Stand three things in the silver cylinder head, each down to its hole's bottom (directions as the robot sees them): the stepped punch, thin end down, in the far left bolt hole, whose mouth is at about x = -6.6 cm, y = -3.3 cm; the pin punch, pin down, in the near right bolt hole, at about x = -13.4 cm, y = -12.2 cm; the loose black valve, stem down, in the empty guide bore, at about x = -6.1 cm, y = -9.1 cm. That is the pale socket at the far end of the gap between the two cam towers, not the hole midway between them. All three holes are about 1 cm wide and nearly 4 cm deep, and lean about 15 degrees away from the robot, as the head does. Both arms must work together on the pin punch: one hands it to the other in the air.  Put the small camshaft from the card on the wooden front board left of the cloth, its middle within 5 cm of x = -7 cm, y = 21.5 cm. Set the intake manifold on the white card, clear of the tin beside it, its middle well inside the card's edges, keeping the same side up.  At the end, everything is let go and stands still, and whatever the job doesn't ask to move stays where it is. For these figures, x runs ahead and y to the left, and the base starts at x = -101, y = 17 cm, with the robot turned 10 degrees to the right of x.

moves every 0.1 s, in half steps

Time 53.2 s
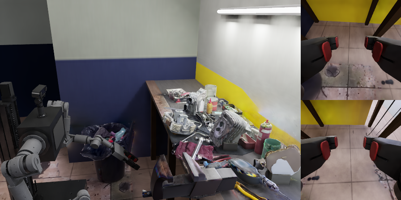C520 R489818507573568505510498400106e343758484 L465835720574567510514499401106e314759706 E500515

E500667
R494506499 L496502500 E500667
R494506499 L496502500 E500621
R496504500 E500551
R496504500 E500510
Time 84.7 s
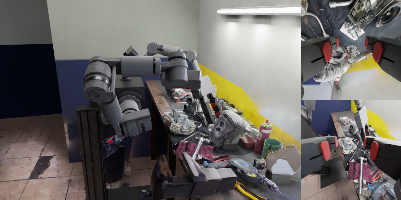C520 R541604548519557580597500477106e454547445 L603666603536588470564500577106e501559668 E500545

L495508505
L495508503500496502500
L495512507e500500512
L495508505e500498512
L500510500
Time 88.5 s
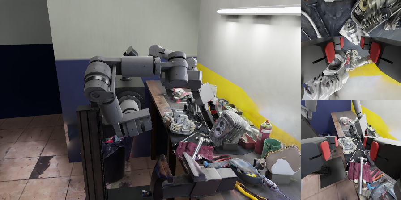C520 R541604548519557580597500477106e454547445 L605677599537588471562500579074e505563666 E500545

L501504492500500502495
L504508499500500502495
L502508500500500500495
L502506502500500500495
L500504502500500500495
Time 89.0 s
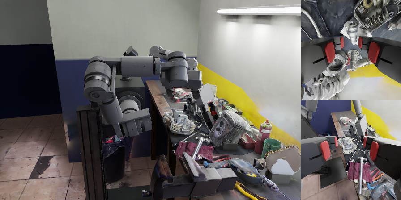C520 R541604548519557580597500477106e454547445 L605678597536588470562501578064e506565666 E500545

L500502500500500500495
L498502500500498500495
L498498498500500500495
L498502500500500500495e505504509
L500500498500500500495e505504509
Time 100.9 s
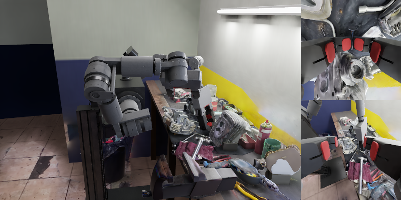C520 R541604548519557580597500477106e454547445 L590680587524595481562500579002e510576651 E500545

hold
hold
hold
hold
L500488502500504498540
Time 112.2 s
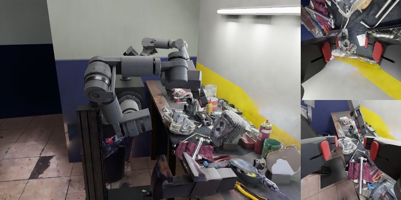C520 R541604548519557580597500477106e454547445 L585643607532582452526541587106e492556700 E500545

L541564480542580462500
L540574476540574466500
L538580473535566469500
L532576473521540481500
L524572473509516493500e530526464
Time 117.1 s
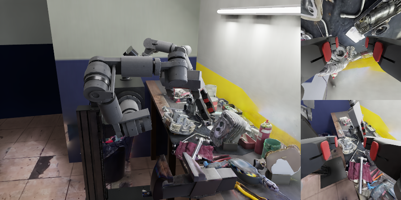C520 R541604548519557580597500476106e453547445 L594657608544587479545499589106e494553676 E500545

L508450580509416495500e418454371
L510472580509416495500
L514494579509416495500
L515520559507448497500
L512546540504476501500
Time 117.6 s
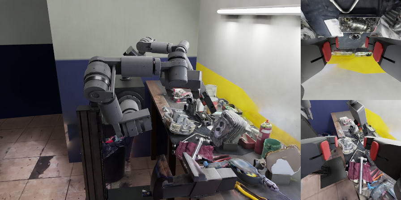C520 R541604548519557580597500476106e453547445 L598655627549586516482492598106e484553647 E500545

L512540526502490500500e527512510
L508528515e521502525
L505514507
L502502502
hold
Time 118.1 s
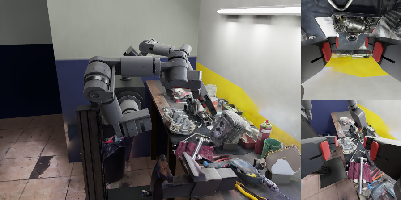C520 R541604548519557580597500476106e453547445 L599660630548586518479491597106e489555648 E500545

hold
L512514504
L521528507
L527540508
L531548509e538522518
L521544507e531518521
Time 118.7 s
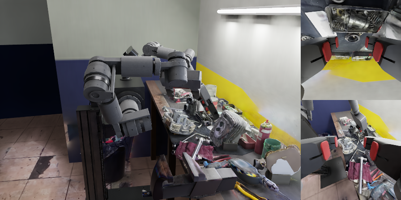C520 R541604548519557580597500476106e453547445 L605668632548586518479491597106e494559649 E500545

L511536506
L506524501
L504514501
L502508500e506500513
Le504498513
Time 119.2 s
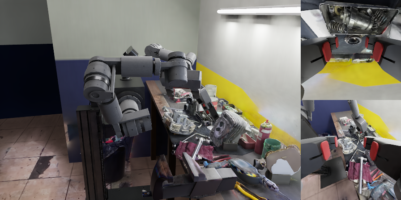C520 R541604548519557580597500476106e453547445 L607674632548586518479491597106e498561651 E500545

hold
hold
hold
L499500504498500500460
L499502506498500500460
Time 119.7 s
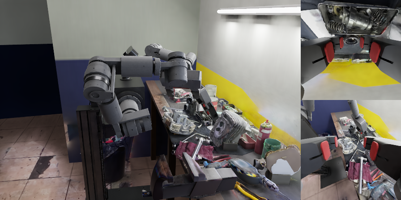C520 R541604548519557580597500476106e453547445 L607674633548586518479492597067e498561652 E500545

L501502506500500500460
L503504509500500500460
L503504507500500500460e511504518
L504504503500500500474e513506518
L502504502500500500480
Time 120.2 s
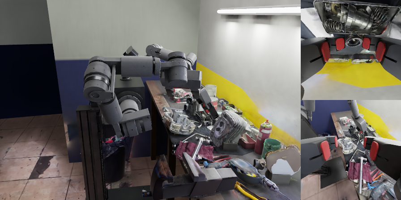C520 R541604548519557580597500476106e453547445 L607675634548586517479492598032e500561655 E500545

L500502500500500500480
L500500500500500500480
hold
L503476496
L503452490
L503430482500504500490
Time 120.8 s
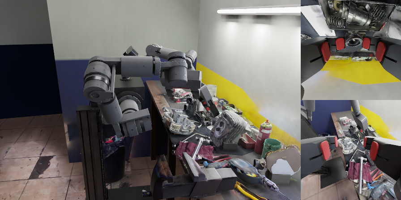C520 R541604548519557580597500476106e453547445 L608670634548586517479492597031e499561655 E500545

L504416476500508500490
L501438454500538500490
L498468433500568500490
L499486427500578500490
L499496427500580500490
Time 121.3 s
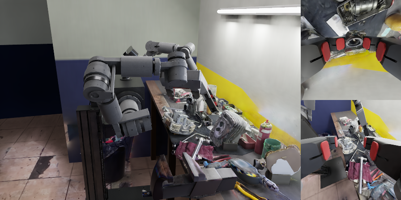C520 R541604548519557580597500476106e453547445 L608657619551586496523491597031e499557669 E500545

L497506427498580500490
L496510429498580500490
L493536448498556500490
L487562468500532502490
L488566484500514502490
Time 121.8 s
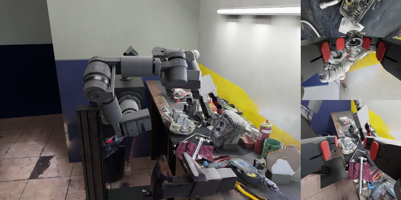C520 R541604548519557580597500476106e453547445 L606665604539586468573492568031e510570685 E500545

L487564492
L494544499
L500526500
L500516500
L500510500
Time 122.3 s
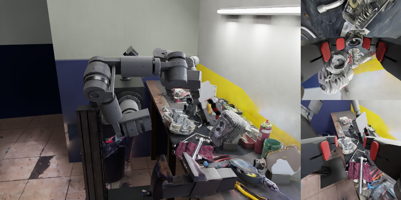C520 R541604548519557580597500476106e453547445 L604675601538586467574492566031e511573686 E500545

L500504500
hold
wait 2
L500492500500500500540
L500484500500500500540
L498460502500500500540
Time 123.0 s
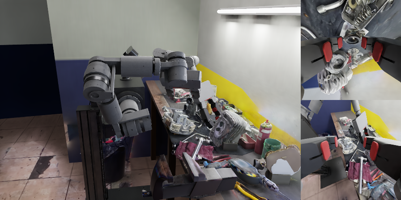C520 R541604548519557580597500476106e453547445 L604673603538586467574493567066e511572686 E500545

L497440504500500500540
L491418507500500500540
L486402510500500500515
L471404520500500500520
L455412528502500502500
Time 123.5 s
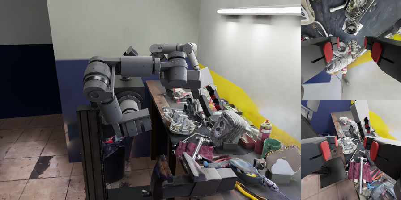C520 R541604548520557580597500476106e453547445 L600651606538587468574492567106e505564687 E500545

L451428531501498504500
L447442533
L458458526502498502500e465468515
L473472518e475478504
L487486508
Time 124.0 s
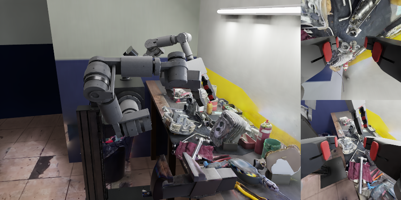C520 R541604548519557580597500476106e453547445 L589638612537588469573493568106e497557690 E500545

L496498501
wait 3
B495500500
B490500500
B485500500
B481500500
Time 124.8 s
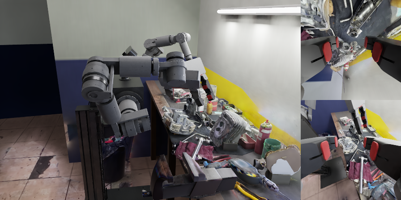C520 R539604548519557580597500476106e451547445 L587638612537588469573494568106e495557690 E500545

B480500500
B480500500
B480500500
B480500500
B480499500
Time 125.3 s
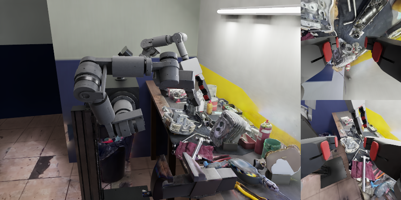C520 R534604547519557580597500476106e446547444 L582638611537588469573494568106e489557690 E500545

B480499500
B480499500
B480499500
B480499500
B480499500
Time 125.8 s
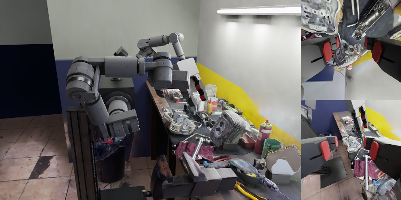C520 R527604546519557580597500476106e439547443 L575638610537588469573494568106e483557688 E500545

B480499500
B480500500
B479500500
B484500500
B489499500
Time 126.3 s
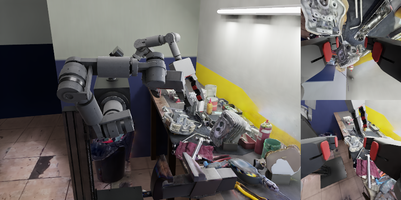C520 R522604545519557580597500476106e434547442 L570638609537588469573494568106e477557688 E500545

B494499500
hold
hold
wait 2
L480502523499498504500
L461506545501496506500
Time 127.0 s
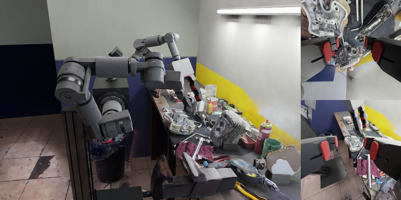C520 R521604545520557580597500476106e433547442 L566639612535588469573495568106e475557691 E500545

L442510568503494508500
L429514585503492508500
L427524584503492508500
L428534581503492510500
L436558564503494508500
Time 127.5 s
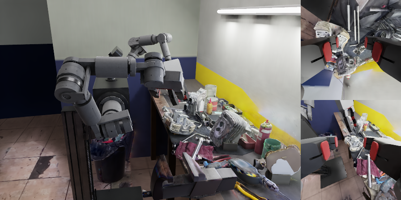C520 R520604545520557580597500476106e433547442 L547646632529592474568499573106e465556707 E500545

L445576549501494506500e464510551
L462580527e479510535
L478578511500498502500
L489572504
L496562499
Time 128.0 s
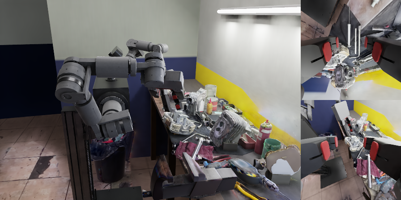C520 R521604545519557580597500476106e433547442 L539667638527593475566501575106e461559716 E500545

L500544498
L500532500
L500516500
hold
hold
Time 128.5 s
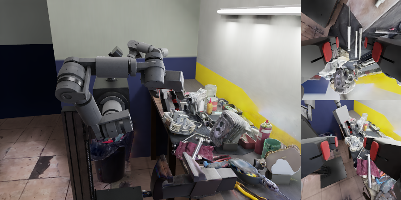C520 R521604545519557580597500476106e433547442 L539673638527593475566501575106e462561717 E500545

hold
L499500496500500500460
L495500493500500500460
L495500493500500500472
L497498493502498500478
L495504491502498500520
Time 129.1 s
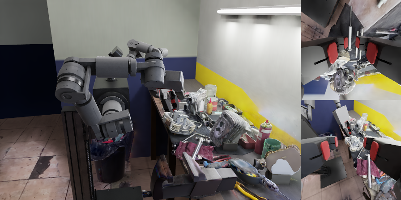C520 R521604545519557580597500476106e433547442 L538673637527593476565501576039e462560716 E500545

L495510491
L495512493
L497512493500500500514
L499512496
L498512498
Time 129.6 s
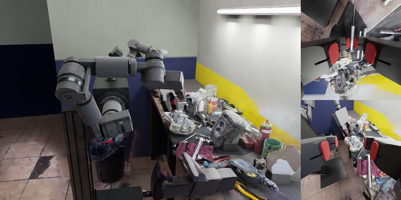C520 R521604545519557580597500476106e433547442 L537676635527593476566500576025e463560715 E500545

L498512498500500500510
L498512500500500500512
L500508500
L500504500
L500502500500500498514
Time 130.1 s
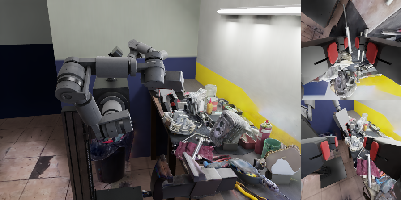C520 R521604545519557580597500476106e433547442 L537678635528593476566500575039e464560715 E500545

L500504500e505510509
Le509512509
L500504500500500502506
L500504500500500500506
L500504500
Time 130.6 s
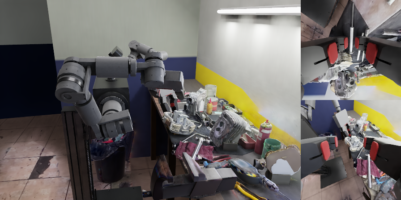C520 R521604545519557580597500476106e433547442 L537679634528593476566500575038e465562716 E500545

L500504500
L500504500
L500504500500500502506
L500504500500500502508
L498504500
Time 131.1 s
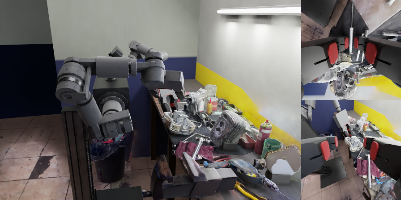C520 R521604545519557580597500476106e433547442 L537679635528593476565500576033e465562716 E500545

L500504502
L500504502
L500506500
L498506500e505510507
L494508501e505512509
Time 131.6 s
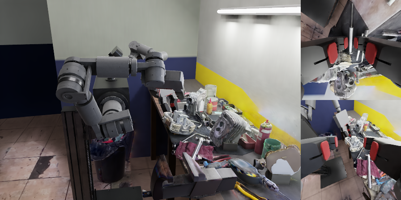C520 R521604545519557580597500477106e433547442 L538679635528593476565500576034e465563717 E500545

L500500500 B500500500
hold
L495492503
L493482505
L495478505
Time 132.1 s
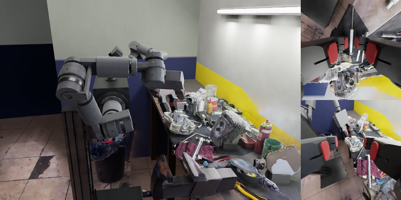C520 R521604545519557580597500477106e433547442 L536678636527593476565500576038e465563717 E500545

L498488502
hold
hold
L504502499500500498509
L505506497498500498512
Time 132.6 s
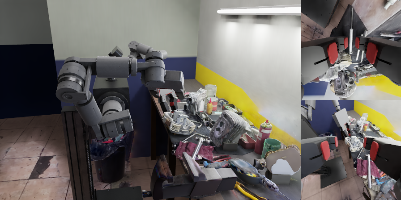C520 R521604545519557580597500477106e433547442 L536677636528593476565500576038e464563717 E500545

L504508499
L502508498
L500506500500500500514
hold
L500502500
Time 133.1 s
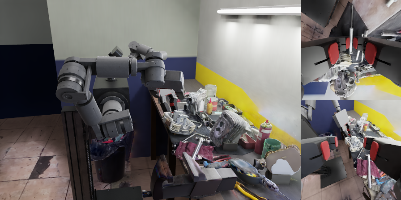C520 R521604545519557580597500477106e433547442 L537679635528593475565500576025e464564718 E500545

L500502500500500500509
L500502500500500500514
L500502500
L500502500
L500502500500500500510e510510503
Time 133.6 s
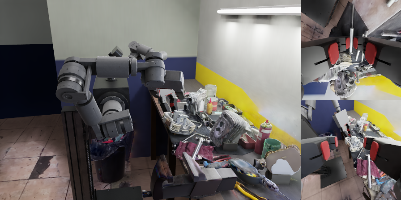C520 R521604545519557580597500477106e433547442 L537679635528593475565500576032e465564718 E500545

L500504500500500500511e509512505
L500504500
L500502500
L500504500502500500506
hold
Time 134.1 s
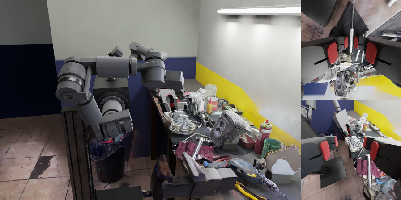C520 R521604545519557580597500477106e433547442 L537679635528593476565500576036e465565718 E500545

hold
hold
hold
hold
hold
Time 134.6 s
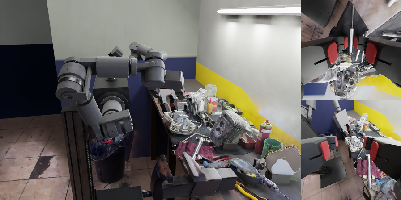C520 R521604545519557580597500477106e433547442 L537679635528593476565500576035e466565718 E500545

hold
hold
hold
hold
L502504502500500500467
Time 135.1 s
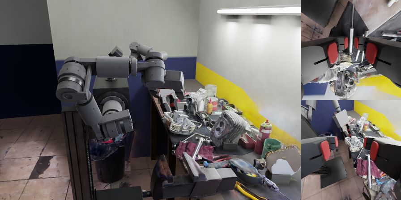C520 R521604545519557580597500477106e433547442 L537680635528593476565500576022e466565718 E500545

L504508503500500500469
L504508503
L504506501
hold
hold
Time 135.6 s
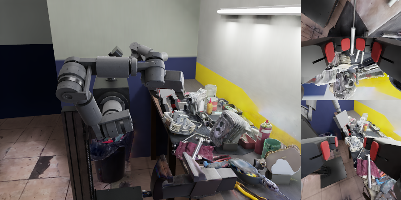C520 R521604545519557580597500477106e433547442 L538681636528593476565500576002e466565718 E500545

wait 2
L500486500
L502472502
L503450505496502497498
L503430505492504497498
L507408507483508489498
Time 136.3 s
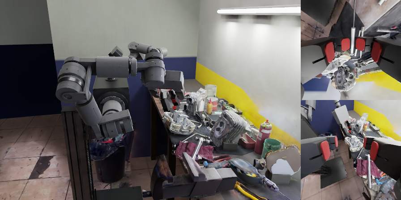C520 R521604545519557580597500477106e433547442 L538672636529592473566501575002e463565720 E500545

L507394507476510482498
L509390505471512479498
L510390503467516477498
R514504526506498501500 L515404496461518474498
R527506552510498503500 L520418489456520471498
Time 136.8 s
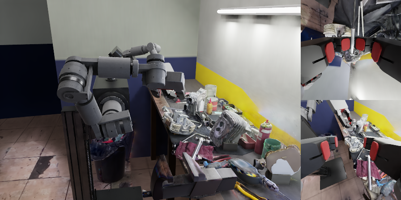C520 R522604547519556580597500477106e434546442 L542643636540573444578506563002e447583741 E500545

R539508578515498508500 L523436483456520471498
R549510596519496509500 L523450481457518474498
R552514601519496509500 L523458479459518474498
R552512601521496511500 L523460481459518474498
R552512601521496511500 L521464483463516478498
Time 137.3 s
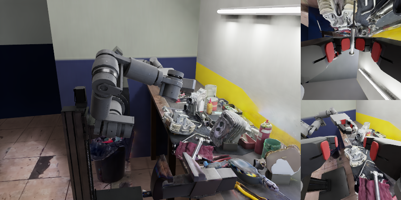C520 R534606572512543589598511481106e460541445 L547629630540534415590504543002e440607749 E500545

R552514601519496511500 L518468484466514481498
R552514601519498511500 L514478488474510486498
R552514601521498509500 L510486489483508491498
R547512592519496509500 L505492495492504497498e515496496
R542512583517496509500
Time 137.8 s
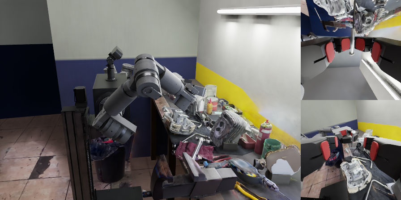C520 R548609600505526597597523489106e493547456 L551623627535512407594501535002e445612749 E500545

R530510561511498508500
R520508541507498505500
R509504522
R501502506
hold
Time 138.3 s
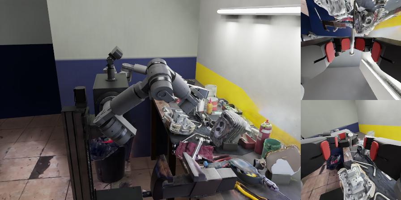C520 R552610608503521598596526491106e504552462 L550623627535511407593501536002e444611749 E500545

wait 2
R502502516496500499500
R501504533494498499500
R501508547492498499500
R502510555492498499500
R499512550
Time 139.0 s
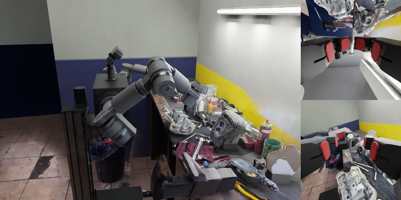C520 R552612619502526597597524491106e504551472 L551623627535511407593501536002e444611749 E500545

R500512542
R502508529
R501506518
R501504510
hold
